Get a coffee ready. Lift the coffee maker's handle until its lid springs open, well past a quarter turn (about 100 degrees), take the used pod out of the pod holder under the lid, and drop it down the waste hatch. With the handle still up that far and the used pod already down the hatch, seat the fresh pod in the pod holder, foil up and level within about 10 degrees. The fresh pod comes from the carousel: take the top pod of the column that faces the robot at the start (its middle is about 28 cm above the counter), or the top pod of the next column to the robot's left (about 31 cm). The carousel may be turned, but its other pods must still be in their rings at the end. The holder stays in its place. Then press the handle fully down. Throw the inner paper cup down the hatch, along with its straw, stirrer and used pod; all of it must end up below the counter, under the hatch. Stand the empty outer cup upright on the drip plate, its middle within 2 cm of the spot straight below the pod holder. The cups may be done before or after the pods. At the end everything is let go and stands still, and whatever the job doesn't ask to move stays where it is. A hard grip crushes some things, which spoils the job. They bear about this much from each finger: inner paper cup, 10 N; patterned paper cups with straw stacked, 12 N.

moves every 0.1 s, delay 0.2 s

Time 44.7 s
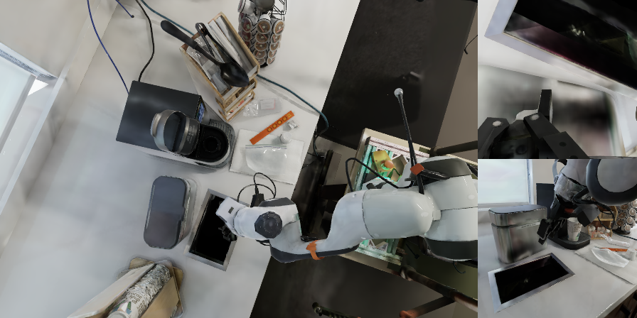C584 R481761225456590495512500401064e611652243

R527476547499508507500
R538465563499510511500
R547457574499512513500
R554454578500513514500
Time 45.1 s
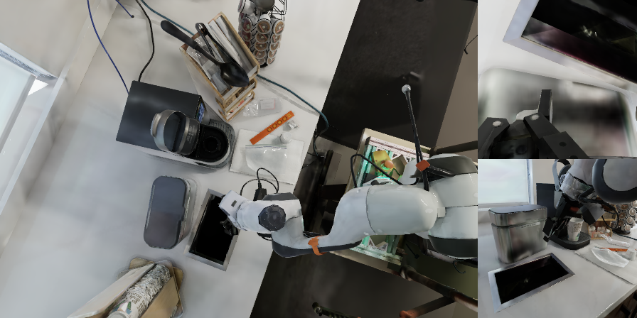C584 R483759232454589496508500400064e615651244

R557453578500514514500
R557454576500515514500
R556456575501516514500
R553458575501516515500
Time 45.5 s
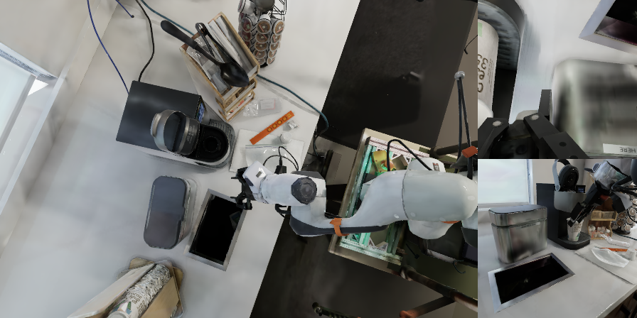C584 R495748256444583504495501400064e631645247

R550461576502517515500
R548463578503517514500
R545465580504518514500
R542466581505518514500
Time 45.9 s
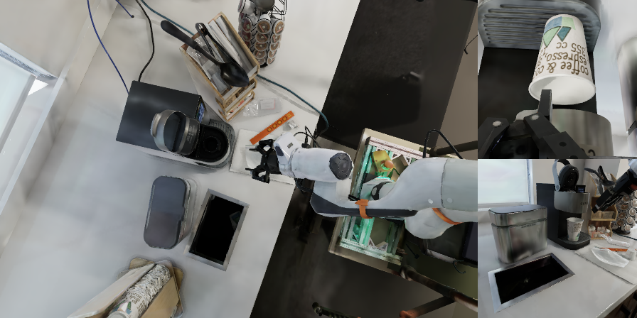C584 R508737280436575515477500403064e648643247

R539469583505519514500
R536472583505519514500
R532475585506519513500
R529477586506519513500
